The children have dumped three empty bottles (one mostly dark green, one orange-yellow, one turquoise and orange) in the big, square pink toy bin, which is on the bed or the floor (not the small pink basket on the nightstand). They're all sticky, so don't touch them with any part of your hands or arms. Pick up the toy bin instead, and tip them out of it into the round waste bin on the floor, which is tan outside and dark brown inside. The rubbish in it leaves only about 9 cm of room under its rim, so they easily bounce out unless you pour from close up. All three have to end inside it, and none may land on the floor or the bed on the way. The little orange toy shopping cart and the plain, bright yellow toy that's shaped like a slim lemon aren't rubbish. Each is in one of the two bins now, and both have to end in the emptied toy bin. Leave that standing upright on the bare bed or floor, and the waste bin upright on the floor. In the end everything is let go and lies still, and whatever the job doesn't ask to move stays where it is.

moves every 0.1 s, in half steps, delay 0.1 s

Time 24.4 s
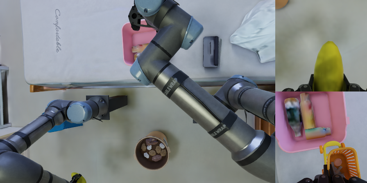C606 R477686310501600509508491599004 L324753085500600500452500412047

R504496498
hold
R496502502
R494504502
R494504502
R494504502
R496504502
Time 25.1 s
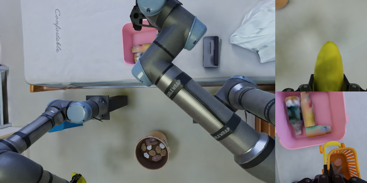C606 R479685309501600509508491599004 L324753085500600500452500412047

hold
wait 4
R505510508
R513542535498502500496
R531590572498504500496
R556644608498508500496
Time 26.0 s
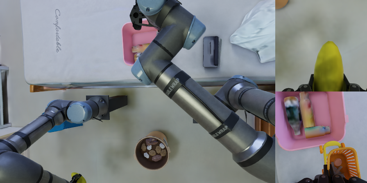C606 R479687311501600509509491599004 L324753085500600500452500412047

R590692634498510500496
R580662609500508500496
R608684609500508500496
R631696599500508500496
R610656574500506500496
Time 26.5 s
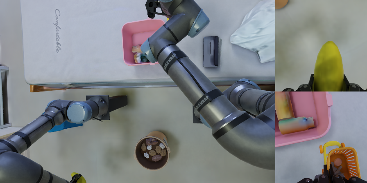C606 R489711328501600508513492599004 L324753085500600500452500412047

R623662565500506500496
R620648550
R605624535500504500496
R576588523
R547554511
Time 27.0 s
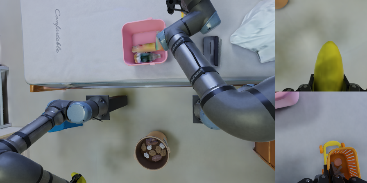C606 R507734338501600509515491598004 L324753085500600500452500412047

R526530504
R512514501
R506508500
R502504500
hold
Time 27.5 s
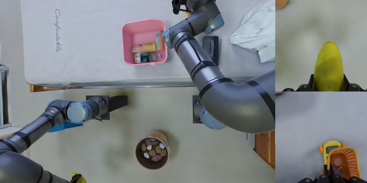C606 R511739339502600509516491598004 L324753085500600500452500412047

hold
hold
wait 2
R500498500500500500532
R500498500500500500532
R500498500500500500532
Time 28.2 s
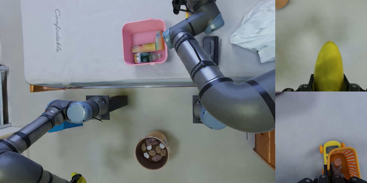C606 R512739339501600508516491598004 L324753085500600500452500412047

R500498500500500500532
R500486498500500500525
R500474498500500500509
R498462498
R498456498
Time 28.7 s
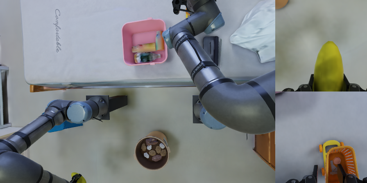C606 R512738339502600508516492598036 L324753085500600500452500412047

R498452498
R498450496
R498450496
R498452496
R500464498
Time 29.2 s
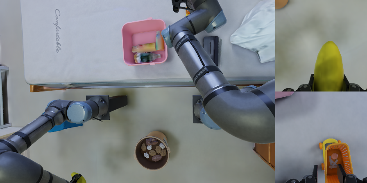C606 R511731338502600508516492598036 L324753085500600500452500412047

R500476498
R500486500
R500494500
hold
hold
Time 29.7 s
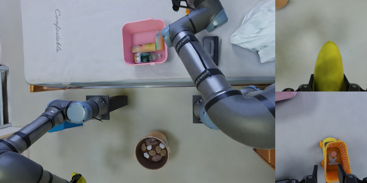C606 R511727338502600508516492598036 L324753085500600500452500412047

hold
R480494505498498500500
R433484513494494500500
R365468520488488499500
R291452517482480497500
R228436506476474496500
R271446498480478495500
R252440478479476493500
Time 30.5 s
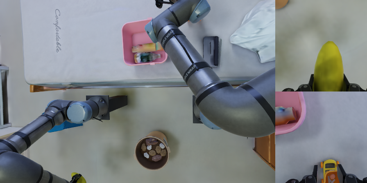C606 R489722341502600502509498600036 L324753085500600500452500412047

R252440458479476493500
R305454460484480495500
R316456451483482493500
R356466456488486495500
R399478467492490495500
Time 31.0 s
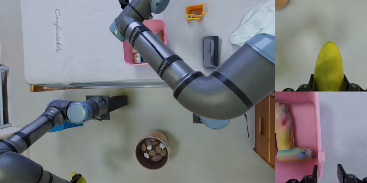C606 R456713336505600493498507600036 L324753085500600500452500412047

R438488476494494496500
R467496486
R483500493
R492502497
R496502498
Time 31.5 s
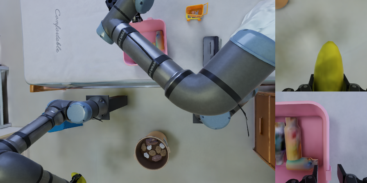C606 R447711333507599490494511599036 L324753085500600500452500412047

hold
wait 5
R502536500
R508604495
R512638493
R512622493
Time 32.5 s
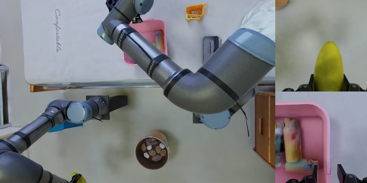C606 R446715332507599489494511599036 L324753085500600500452500412047

R510588495
R508550495
R504526498
R504512500
R502506500
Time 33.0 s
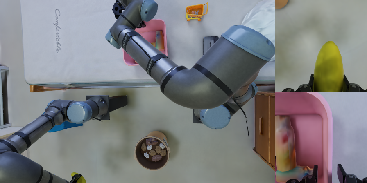C606 R447728331507599489494511599036 L324753085500600500452500412047

hold
hold
hold
hold
hold
R500498500500500500464
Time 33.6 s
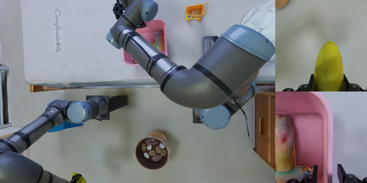C606 R447729331507599489494511599036 L324753085500600500452500412047

R500498500500500500464
R500496500500500500464
hold
R500496500502500500473
R500496500502500500489
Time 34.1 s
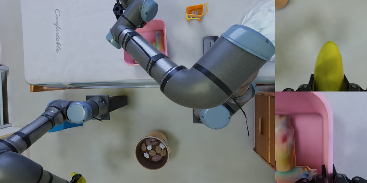C606 R448728331507599489494511599009 L324753085500600500452500412047

R500484500502500500493
R498474500500500500493
R498464500500500500493
R498456500
R498452500
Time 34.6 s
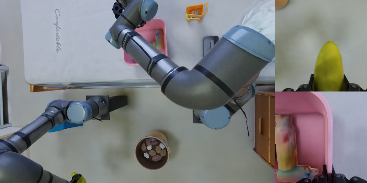C606 R448726332507599490494511599007 L324753085500600500452500412047

R498452500
R498450500
R498454500
R500466498
R500478498
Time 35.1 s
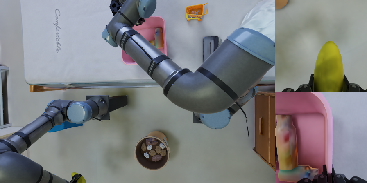C606 R448719332507599490494511599007 L324753085500600500452500412047

R500488498
R498494500
R498496500
hold
hold
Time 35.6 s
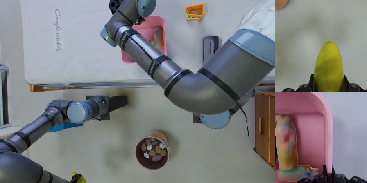C606 R448717332507599490494511599007 L324753085500600500452500412047

hold
R491498489
R471490456500498500493
R441476408500496500493
R415464348502494500493
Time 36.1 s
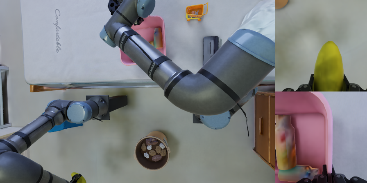C606 R446716330507599490494510599007 L324753085500600500452500412047

R392452287502492500493
R413460318502494500493
R414454278504492500493
R423452243504492498493
R443462288502492498493
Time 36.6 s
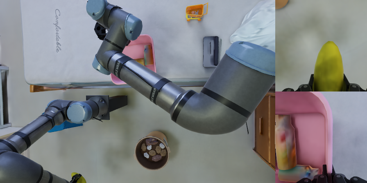C606 R432709303507599492491509599007 L324753085500600500452500412047

R454460253502492498493
R473462233504490500493
R487470284502492500493
R503472267504492500493
R521474266502490500493
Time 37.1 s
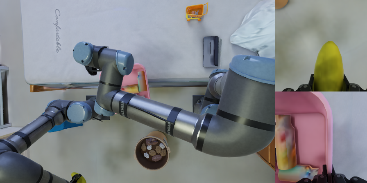C606 R425703266508599494486507599007 L324753085500600500452500412047

R537478263502490500493
R550482276502490500493
R553488312502492500493
R546494360502494500493
R534498411
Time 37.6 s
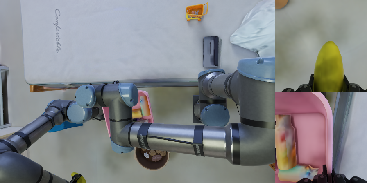C606 R429699233508600495481506598007 L324753085500600500452500412047

R520500450
R512502475
R507502487
R504502496
R502502498
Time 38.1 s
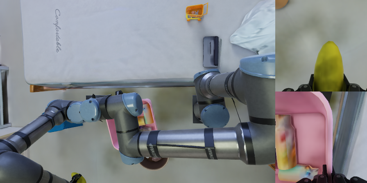C606 R433699225508600496480506598007 L324753085500600500452500412046

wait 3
R498506496502500498493
R487518481510496493493
R473538458521492486493
R455560427537486481493
R440580392553478480493
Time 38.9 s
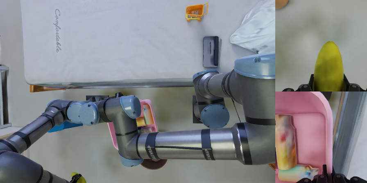C606 R432701222511599500479503598007 L324753085500600500452500412046

R430598357567470481493
R425610321581462488493
R426618285590454498493
R445590325572462503493
R454592301573454513493
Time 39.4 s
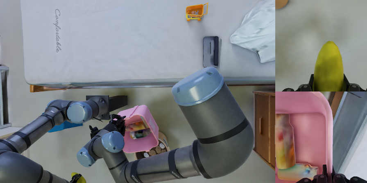C606 R422716200517592536463472589007 L324753085500600500452500412046

R466592278572446523493
R477572319556456520493
R487578290558448528493
R502580275555442534493
R517584256553436540493
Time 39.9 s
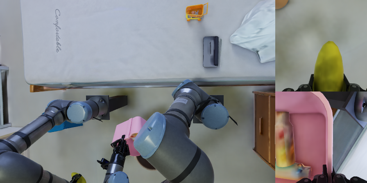C606 R417728171497574567449441563007 L324753085500600500452500412046

R518566306540448533493
R527562316534450534493
R531554341526456530493
R529544372520464525493
R521530408513474517493
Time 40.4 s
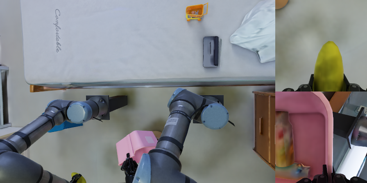C606 R420739141466555576448422533007 L324753085500600500452500412046

R514518445507484510493
R506510470504490506493
R501504486502496504493
R499502492
R498502496
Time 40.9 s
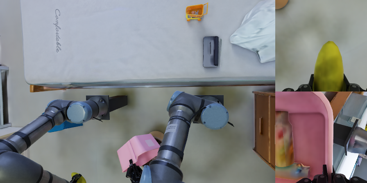C606 R422742133456550575450417526007 L324753085500600500452500412046

hold
hold
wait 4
R506506494508498505493
R511512485517498513493
R511512485517498513493
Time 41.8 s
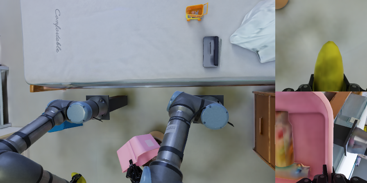C606 R422742132455548575451416524007 L324753085500600500452500412046

R515516479519498517493
R516520477521496519493
R516520477521496517493
R518522475521496519493
R520522472523498518493
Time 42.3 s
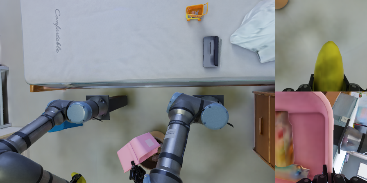C606 R424745129451536579458411515007 L324753085500600500452500412046

R520522470521498519493
R522522468524498520493
R524520468524496520493
R524520468524496520493
R526518466523496518493
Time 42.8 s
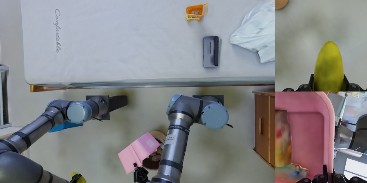C606 R427748125447522582467406503007 L324753085500600500452500412046

R528518466521498519493
R527518464521498519493
R524514472517498515493
R524512472517498515493
R526512472517498515493
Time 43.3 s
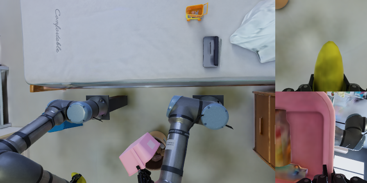C606 R431751120444507583476403492007 L324753085500600500452500412046

R528512470517498515493
R526512470517498515493
R528514470517498515493
R530514468517498515493
R530514468517498515493
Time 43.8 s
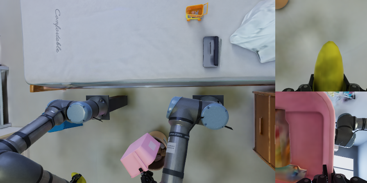C606 R434752115443496582483403484007 L324753085500600500452500412046

R530514468517498515493
R530514468517498515493
R532514468517498517493
R532516466517498517493
R532516468517498515493
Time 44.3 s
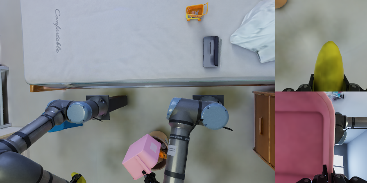C606 R438755110443484581491404475007 L324753085500600500452500412046

R532516468517498515493
R532516468519498517493
R534514466519496517493
R532514468517496515493
R532514468517496515493
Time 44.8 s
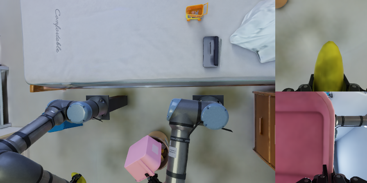C606 R443757105444472578500406466007 L324753085500600500452500412046

R532514470517496517493
R534514467517496517493
R530514472517498515493
R532512470517498517493
R534510469519498517493
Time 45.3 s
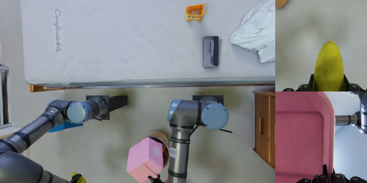C606 R447759101445461574508410458007 L324753085500600500452500412046

R536508467519496519493
R530504474517496515493
R528492476515496515493
R526482478513498513493
R525472480513498513493
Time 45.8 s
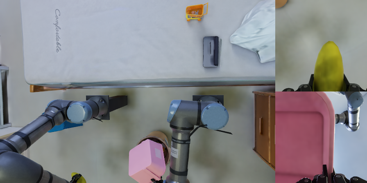C606 R452760096447450569516415450007 L324753085500600500452500412046

R525466480513498513493
R523462482513498511493
R521458482511498511493
R521456484511498511493
R519456485511498509493
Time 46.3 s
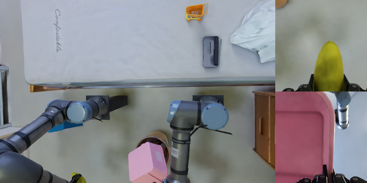C606 R455755093450443565521419445007 L324753085500600500452500412046

R519454485509498509493
R519454487509498509493
R517452487509498509493
R517450487509498509493
R513460489507498508493
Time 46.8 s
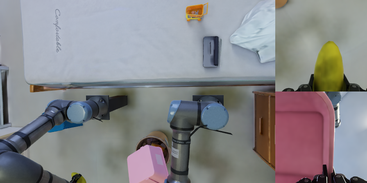C606 R457749091452437561526423441007 L324753085500600500452500412046

R511472491504500506493
R508482495
R506490498
R504492498
R502494498
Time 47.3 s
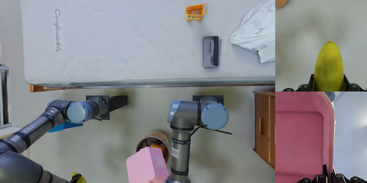C606 R458745090453434559528425439007 L324753085500600500452500412046

R502496498
hold
hold
hold
hold
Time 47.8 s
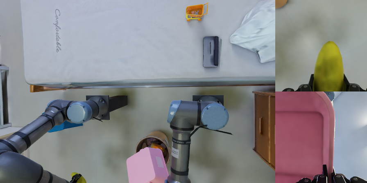C606 R459744090454434560528425440007 L324753085500600500452500412046

hold
R496496506498502498493
R485486519494508494493
R469468540487518491493
R451448568479532483493
R433430597468544478493
R421414628460554471493
R413404657451560465493
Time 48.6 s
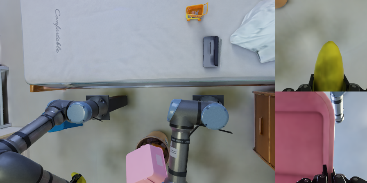C606 R454738097458442570517419443007 L324753085500600500452500412046

R411400683443564460493
R417402707435564455493
R426408722428562453493
R437418733424556451493
R451432734422550453493
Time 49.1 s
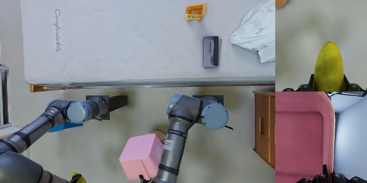C606 R441723124476475594483406470007 L324753085500600500452500412046

R464446729423542457493
R477460716427534461493
R490472697431526467493
R498482671440520474493
R504490638450514480493
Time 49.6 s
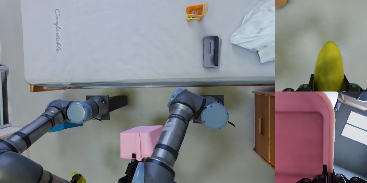C606 R435715157497516599460409513007 L324753085500600500452500412046

R505494600463508487493
R503498564475504492493
R503500538486502495493
R501502520494502496493
R501502510
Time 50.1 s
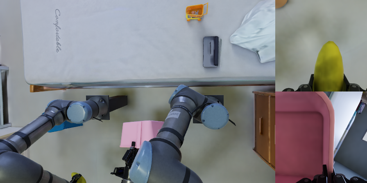C606 R436713172503534594455416532007 L324753085500600500452500412046

R500502506
R500502504
hold
hold
hold
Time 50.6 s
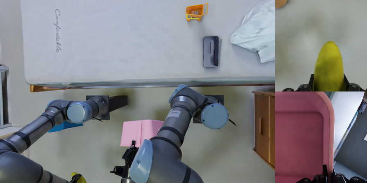C606 R436714173504535594455417532007 L324753085500600500452500412046

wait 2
R498500504498500500493
R493498521494506496493
R485498547487514491493
R478494578479524483493
R474492610468534478493
R470490641456542475493
R470488669446548474493
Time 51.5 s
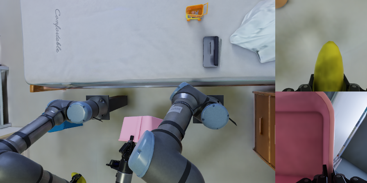C606 R433713181514541590453423543007 L324753085500600500452500412046

R474484690434552475493
R479478708426552479493
R488472723419550486493
R497464733414548496493
R509456740412544506493
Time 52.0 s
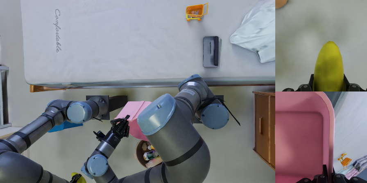C606 R430711210542564564461449577007 L324753085500600500452500412046

R521448743413538518493
R533440740420532530493
R545434735427526539493
R556428727437522547493
R567426714450518552493
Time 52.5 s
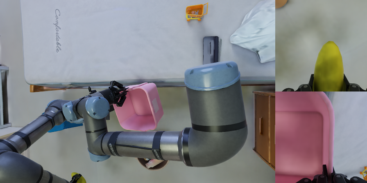C606 R433703246544587521481486597007 L324753085500600500452500412046

R574424695460514553493
R575428673472510550493
R573434645479506546493
R562444616487504537493
R548458583492502527493
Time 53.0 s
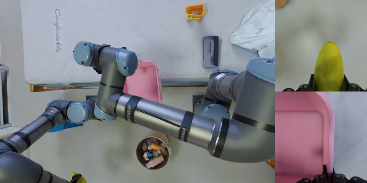C606 R443693274521598498490504599007 L324753085500600500452500412046

R532472554495502518493
R518482531499502510493
R509490515
R504494506
R502498502
